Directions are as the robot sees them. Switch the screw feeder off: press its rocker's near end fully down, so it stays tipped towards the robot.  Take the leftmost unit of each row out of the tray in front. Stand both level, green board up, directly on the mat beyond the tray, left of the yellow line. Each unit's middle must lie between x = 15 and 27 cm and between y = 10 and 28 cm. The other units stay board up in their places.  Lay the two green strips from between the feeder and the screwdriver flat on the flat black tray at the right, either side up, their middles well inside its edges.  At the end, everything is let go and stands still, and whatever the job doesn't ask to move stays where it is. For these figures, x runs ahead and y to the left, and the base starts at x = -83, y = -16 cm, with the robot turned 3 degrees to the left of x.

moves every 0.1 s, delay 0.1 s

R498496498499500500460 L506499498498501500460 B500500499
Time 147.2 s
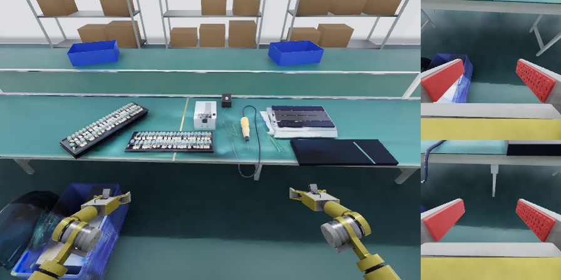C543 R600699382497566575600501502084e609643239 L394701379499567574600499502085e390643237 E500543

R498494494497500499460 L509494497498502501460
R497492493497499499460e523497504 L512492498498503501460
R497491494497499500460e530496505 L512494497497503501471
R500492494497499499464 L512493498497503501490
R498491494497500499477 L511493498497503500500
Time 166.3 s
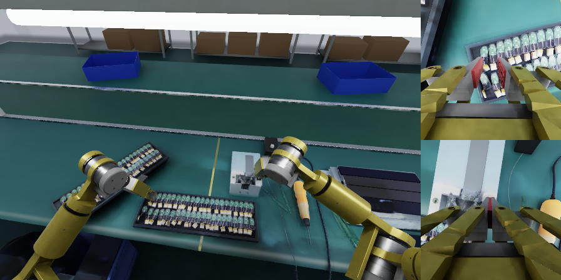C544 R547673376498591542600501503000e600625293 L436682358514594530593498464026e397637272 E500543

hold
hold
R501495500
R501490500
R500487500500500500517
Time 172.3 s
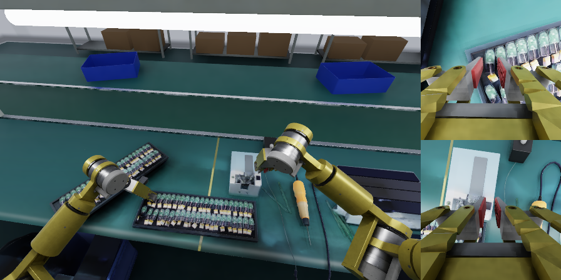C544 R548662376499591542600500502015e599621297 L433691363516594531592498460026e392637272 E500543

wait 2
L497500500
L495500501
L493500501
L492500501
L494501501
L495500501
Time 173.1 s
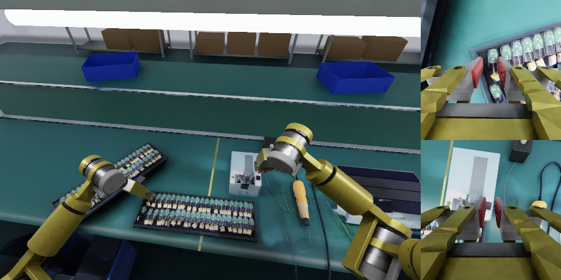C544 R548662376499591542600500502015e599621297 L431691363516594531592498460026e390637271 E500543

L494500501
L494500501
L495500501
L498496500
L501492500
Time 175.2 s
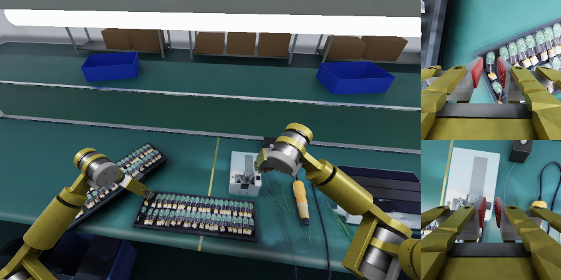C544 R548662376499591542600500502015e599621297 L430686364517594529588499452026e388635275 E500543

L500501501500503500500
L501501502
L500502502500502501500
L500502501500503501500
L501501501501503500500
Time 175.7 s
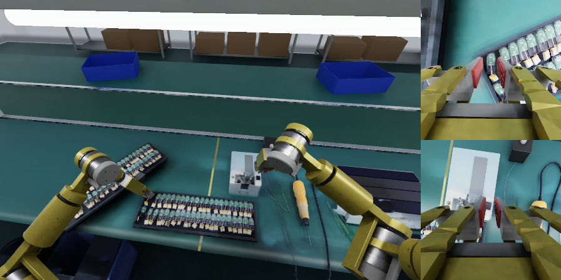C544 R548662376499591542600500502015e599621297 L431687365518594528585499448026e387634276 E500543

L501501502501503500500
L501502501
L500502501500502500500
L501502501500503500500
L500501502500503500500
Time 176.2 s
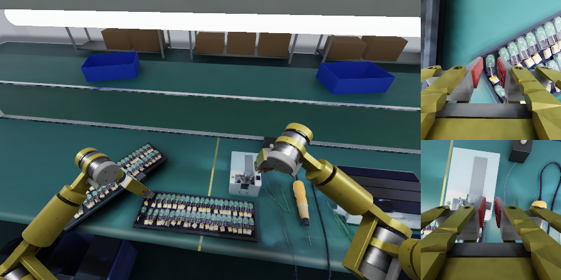C544 R548662376499591542600500502015e599621297 L431688365520594528583500444026e386634276 E500543

hold
hold
hold
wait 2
L501502500
L501503500
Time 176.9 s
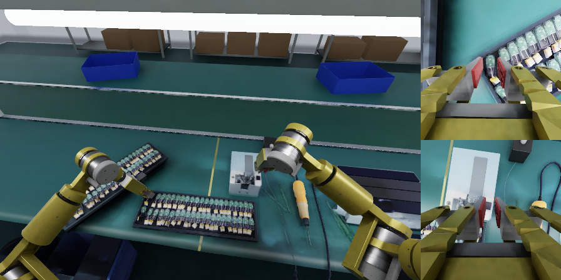C544 R548662376499591542600500502015e599621297 L431689366520594528581500442026e386633276 E500543

L501503499
L500503499
L500503499500499500500
L500502500
L500502500
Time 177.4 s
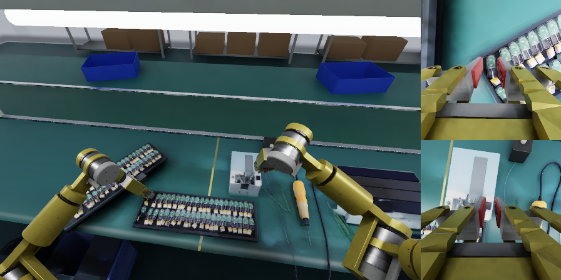C544 R548662376499591542600500502015e599621297 L431690366520594528582500443026e386634276 E500543

L500502500
L500502499
L500502499
L501502500
L501502500
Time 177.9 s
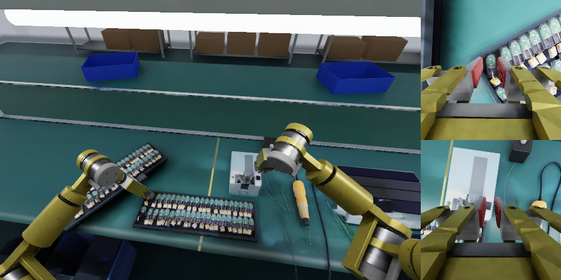C544 R548662376499591542600500502015e599621297 L431691366520594528582500443026e386634275 E500543

L500502499
L500502499
L500503500
L500502500
hold
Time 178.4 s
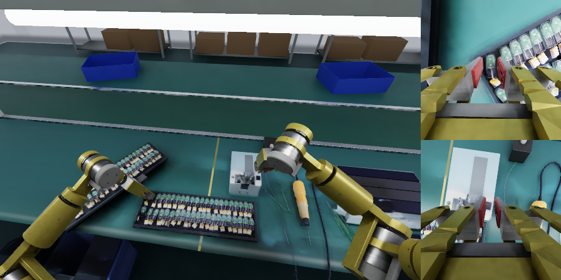C544 R548662376498591542600500503015e599621297 L431692366520594529582500443026e386634275 E500543

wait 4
L500501500
L500501500500500501495
L500501499500500501495
L500500499500500500495
L500500500499500500495
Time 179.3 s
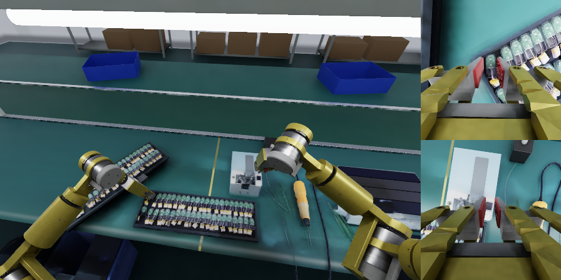C544 R548662376499591542600500502015e599621297 L432692366519594529582501443023e386634275 E500543

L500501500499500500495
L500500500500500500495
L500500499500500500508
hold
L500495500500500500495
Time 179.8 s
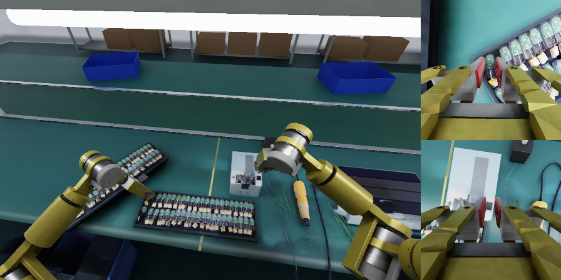C544 R548662376499591542600500502015e599621297 L432692366520594528582500442019e386634275 E500543

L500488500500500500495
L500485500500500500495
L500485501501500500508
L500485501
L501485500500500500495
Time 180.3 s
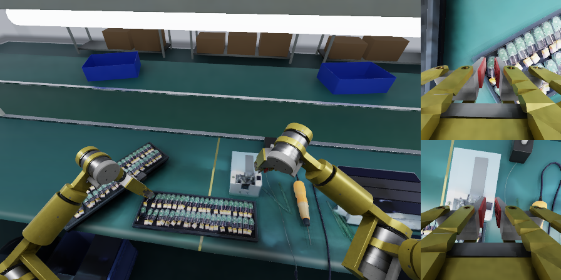C544 R548662376499591542600500502015e599621297 L431687365519594528582500443015e386633277 E500543

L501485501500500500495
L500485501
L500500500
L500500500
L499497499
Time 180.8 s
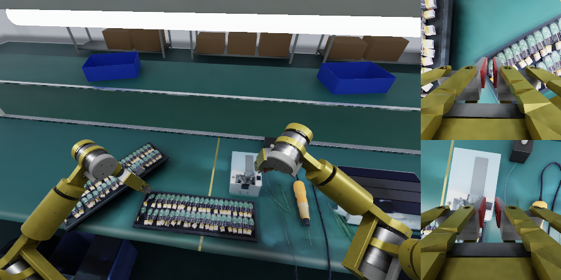C544 R548662376499591542600500502015e599621297 L432682365519594528582500443010e386632279 E500543

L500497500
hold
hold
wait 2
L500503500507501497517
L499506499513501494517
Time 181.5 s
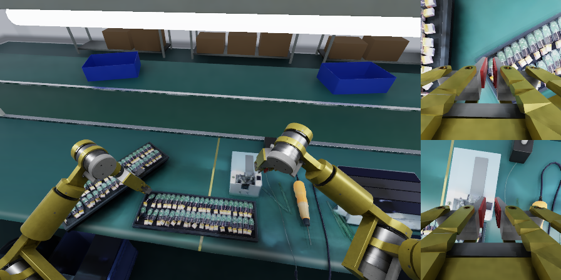C544 R548662376499591542600500502015e599621297 L432681366520593531582501442012e386633277 E500543

L497508495508501496513
L497508495507501497500
L498506498510501496500
L498508495509501496500
L498507496508501496500
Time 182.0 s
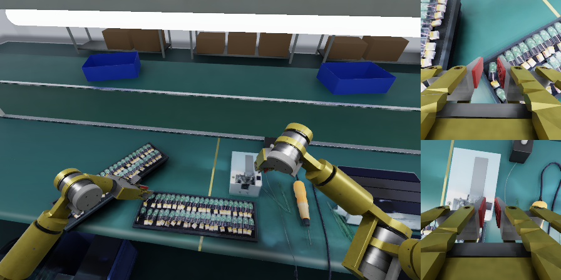C544 R548662376499591542600500503015e599621297 L432683365529583547581505441025e380640260 E500543

L498506497508501496500
L498506497507500496500
L498506496506500497500
L498504497503500499500
L499504498
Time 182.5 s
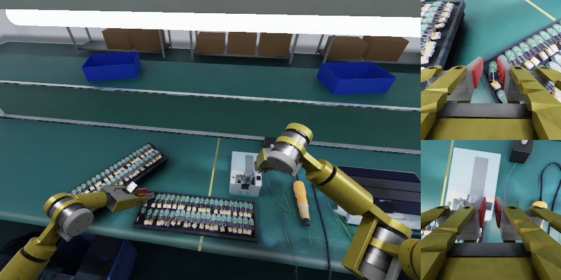C544 R548662376498591542600500503015e599621297 L431686364534574557581508441025e377643245 E500543

L500503500
L500503499
L500502499
L501502500
L501503500
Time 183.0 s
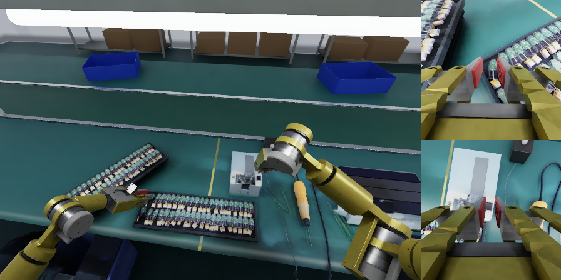C544 R548662376499591542600500502015e599621297 L431687364534574558581508442025e377643244 E500543

L500503500
L500502500
L500502499
L500502499
L501503500
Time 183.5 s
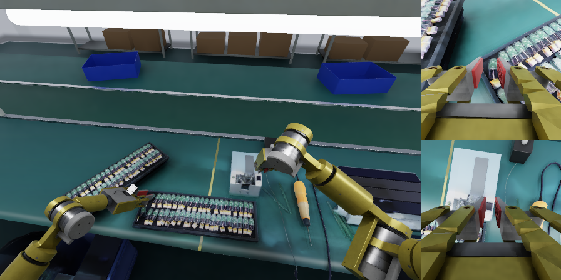C544 R548662376499591542600500502015e599621297 L431688364534574558581509441025e377643244 E500543

L501503500
L500502499
L500502499
hold
hold
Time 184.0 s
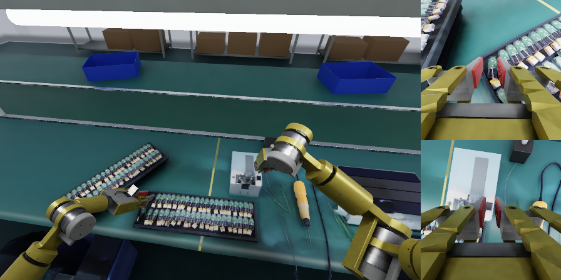C544 R548662376499591542600500502015e599621297 L431690364534574558581509441025e377643243 E500543

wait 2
L501500500
L502501499
L502501499
L502501499
L502500500
L502500500
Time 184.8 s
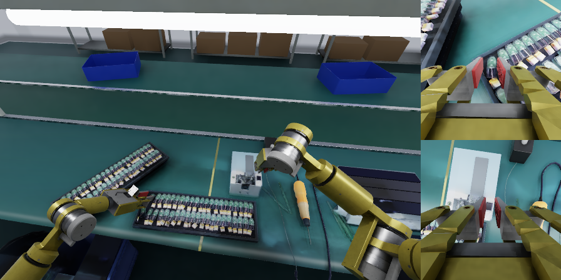C544 R548662376499591542600500502015e599621297 L431690364534574558581509442025e378643243 E500543

hold
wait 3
L500501500
L500502499
L500502499
L500503500
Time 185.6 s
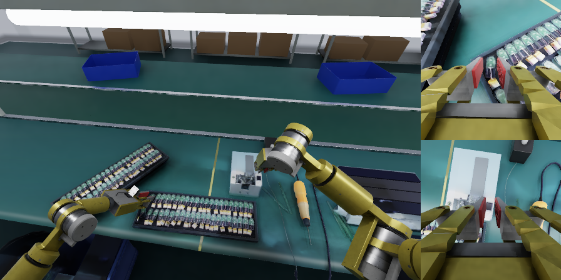C544 R548662376499591542600500502015e599621297 L432690364534574558581509442025e378643243 E500543

hold
L500502499
hold
L500501500
L500501500
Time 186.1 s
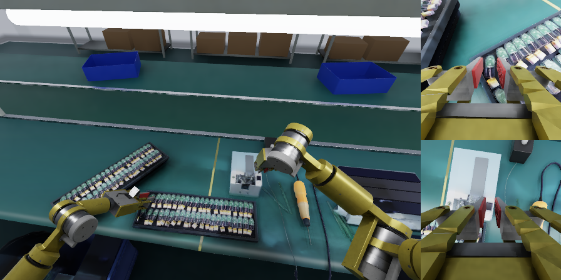C544 R548662376499591542600500502015e599621297 L432691363534574558581509442025e378644242 E500543

L500502500
hold
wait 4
L500500499
L500500499500500500495
L500500500500500500495
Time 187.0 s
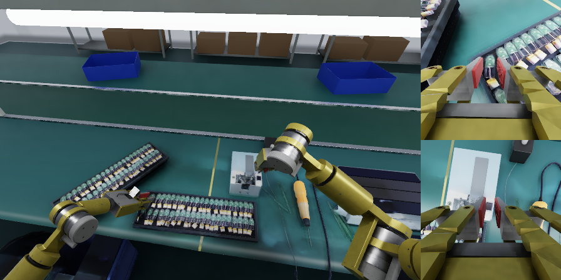C544 R548662376499591542600500502015e599621297 L432692364534574558581509442025e378644242 E500543

L500500500500500500495
L500500500500500500495
L500500500500500500495
L500500500500500500495
L500500500500500500508
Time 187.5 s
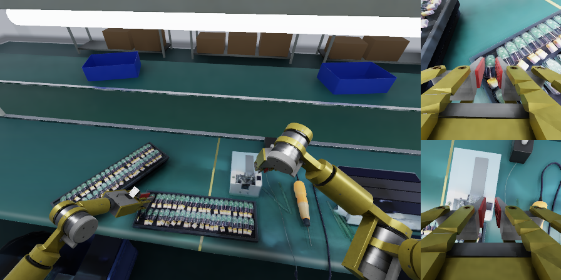C544 R548662376499591542600500502015e599621297 L432692364534574558581509441019e378644242 E500543

hold
hold
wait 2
L501498500
L502496500
L502493500
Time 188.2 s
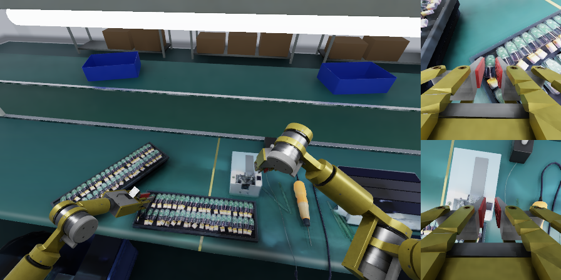C544 R548662376499591542600500502015e599621297 L432692363534574558581509441019e378644242 E500543

L502491500
L502488500
L501486501
L500485501
L500485500
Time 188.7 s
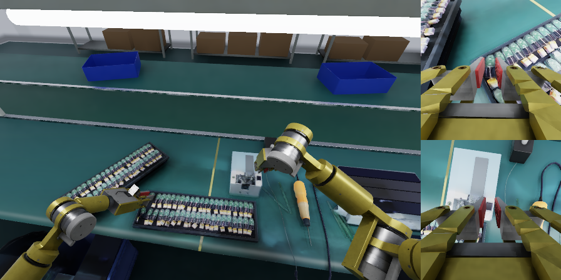C544 R548662376499591542600500502015e599621297 L433688363534575557581509441019e379644243 E500543

L500485500
L500485501
L501491501
L501497501
hold
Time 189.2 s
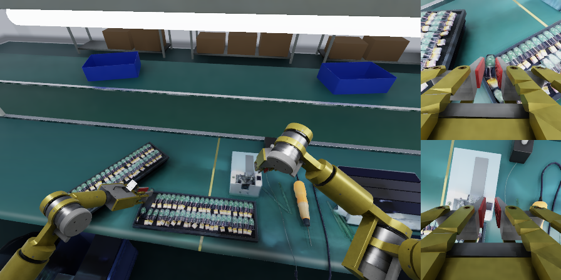C544 R548662376499591542600500502015e599621297 L433680363534574558581509442019e379643247 E500543

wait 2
L505501505500503500500e499498507
L517503519500509501500e501494528
L527501535500514501500e503487550
L530494544500516500500e504480561
L525488542500514500500e504477557
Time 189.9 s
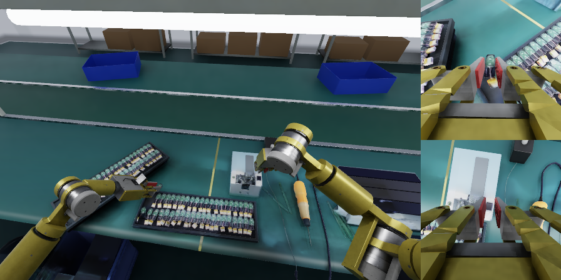C544 R548662376499591542600500502015e599621297 L441682372542575551570509429019e379640258 E500543

L516487529500509500500e503482538
L506492513501503500500e501492515
L501497503
hold
hold
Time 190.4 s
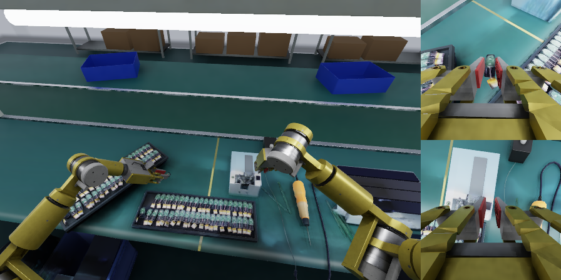C544 R548662376499591542600500502015e599621297 L447678382547575547562509422019e380634273 E500543

hold
L504509505500502499500e502498504
L511526514500504499500e506495510
L510529516500504499500e508495512
L505514508e505497506
L501502502
hold
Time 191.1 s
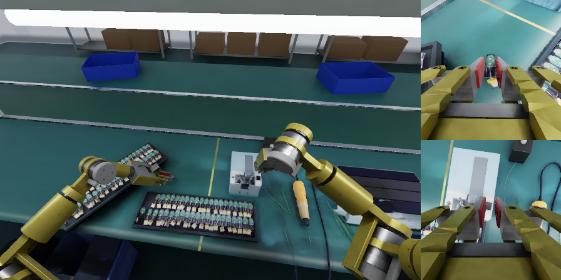C544 R548662376499591542600500502015e599621297 L450688387550574544558509419019e382633276 E500543

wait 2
L500506500500500500504
L500512500
L500514499
L500509499
L500506499
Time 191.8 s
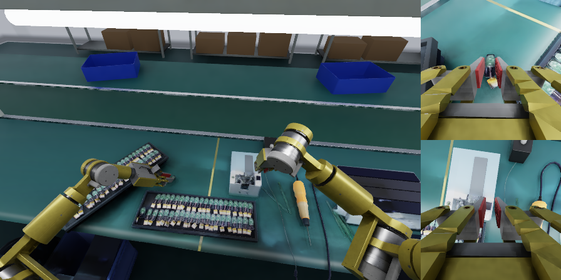C544 R548662376499591542600500502015e599621297 L450691387551574545558509419019e382633276 E500543

L500505500
L500503500500500500514
L500501500500500500511
L500500500500500500508
hold
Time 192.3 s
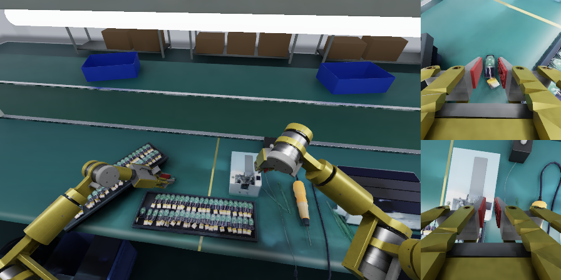C544 R548662376499591542600500502015e599621297 L450692387551574545558509419028e382633276 E500543

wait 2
L500494500
L500488500
L500489500
L500488500500500500526
L500486500500500500526
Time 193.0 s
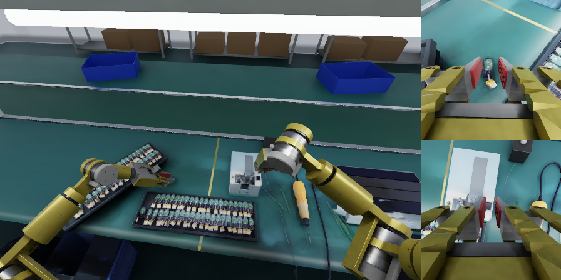C544 R548662376499591542600500502015e599621297 L451689387551574544558508419031e382633276 E500543

L501485501500500500519
L500486501500500500505
L500485501
L500489500
L500495500
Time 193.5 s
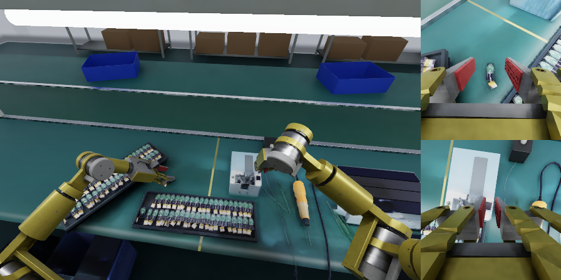C544 R548662376499591542600500502015e599621297 L451682387551574544558508419053e382632277 E500543

hold
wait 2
L497500500e501500500
L490501499499501502500e503500500
L479504496498503504500e505500501
L472505493497505505500e508500501
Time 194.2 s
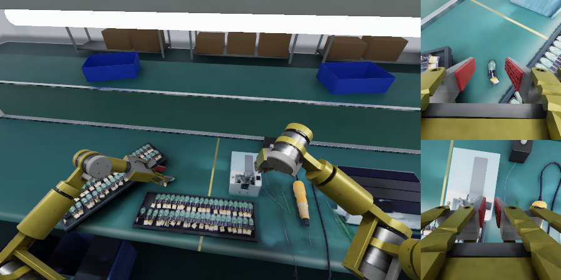C544 R548662376499591542600500502015e599621297 L447682386550576542557509418053e382632278 E500543

L468507488496506505500e510500502
L469506481495508504500e511500501
L471506473493510502500e513500502
L476505466493512500500e515500502
L482503461494513497500e515500501
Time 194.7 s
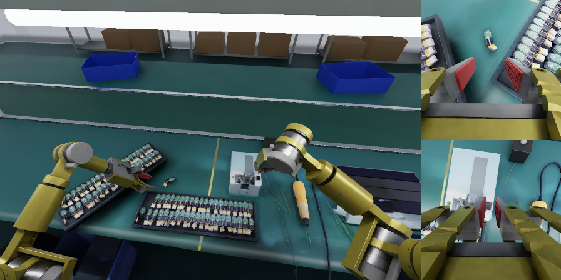C544 R548662376499591542600500502015e599621297 L430686374549583526541504409053e388632278 E500543

L489500459494513495500e515500500
L495498459495513493500e515499501
L499495461496513492500e513499501
L502494466497511493500e511499501
L503495475498508494500e509499500
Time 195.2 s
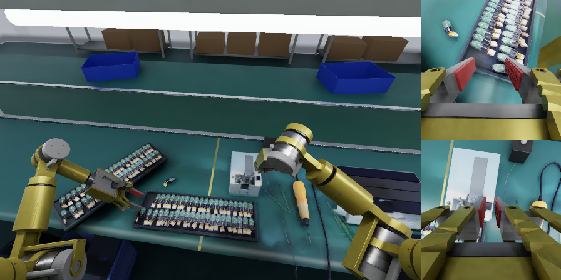C544 R548662376499591542600500502015e599621297 L426685352562579504516493402053e395632279 E500543

L503497486499504496500e506500500
L502498495e502500500
hold
hold
hold
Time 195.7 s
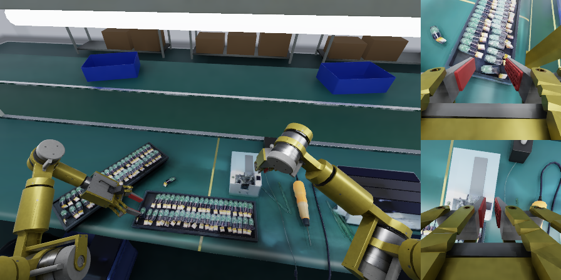C544 R548662376499591542600500502015e599621297 L427684347565576500510491401053e397631279 E500543

hold
L500502500
L501505500
L501505500
L501504500
L501504500
L501504500e492502497
L501503500e491502497
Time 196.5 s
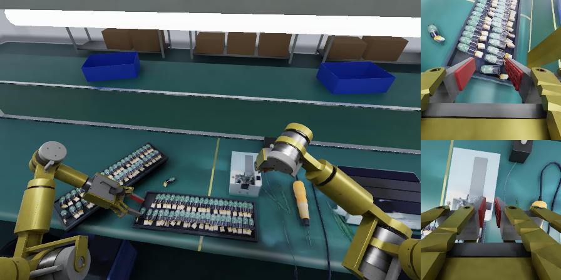C544 R548662376499591542600500502015e599621297 L429686347566575500510491401053e397632278 E500543

L500504499
L500503499
L500502500
L501502500
L501502500
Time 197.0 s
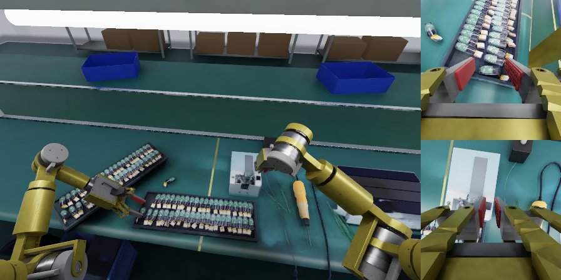C544 R548662376499591542600500502015e599621297 L429687347566575500510491401053e395632277 E500543

L501503500
L501503500
L500502500e493501498
L500502500e493501498
L500503499
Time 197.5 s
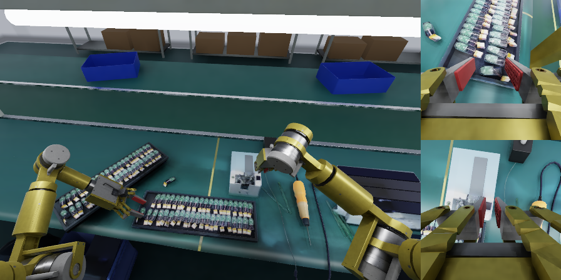C544 R548662376499591542600500502015e599621297 L429688347566575500510491401053e394633277 E500543

L501502499499500499500
L500502500
hold
hold
hold
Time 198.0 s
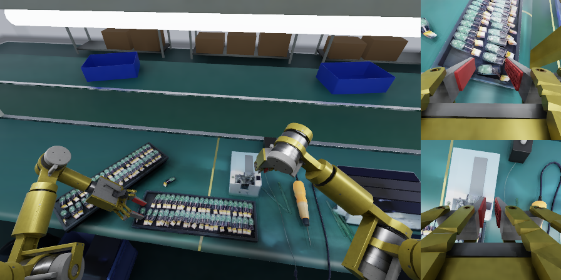C544 R548662376499591542600500502015e599621297 L430690347566575499510490401053e393633276 E500543

hold
L500501500
L501502500
L501502500
L501502500501500500500
L501502500
L501502500
L500502500
